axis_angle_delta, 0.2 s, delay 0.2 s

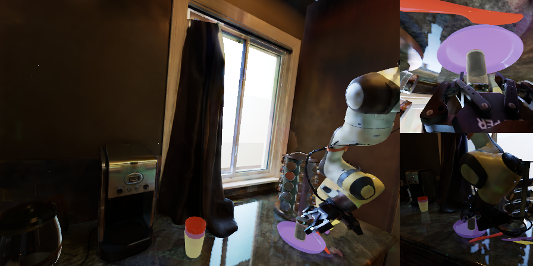R 391 -201 63, 44 53 -72, -76 65 1, 70. Camera 38 563 501, 87 -49 -8, -48 -87 9

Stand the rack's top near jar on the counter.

position: -1.5 -2.8 7.2; rotation: 0.38 -0.35 -0.86 1.5; gripper: 7.4
